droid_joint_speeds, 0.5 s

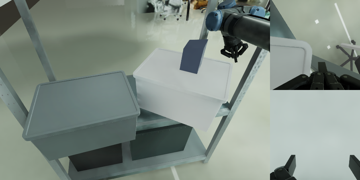R joints -73 -54 -112 -77 81 15, 373 -551 420, 47 -2 -88, -2 -100 1, 87. L joints 8 -115 -68 -99 65 40, 153 1130 291, 45 -11 -89, 76 -47 44, 0. Camera -541 445 761, 14 75 -64, 98 -19 -2

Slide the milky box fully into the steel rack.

[0.00, 0.00, 0.00, 0.00, 0.00, 0.00, 0.01, -0.09, 0.03, -0.08, 0.14, 0.14, -0.40, 1.00]
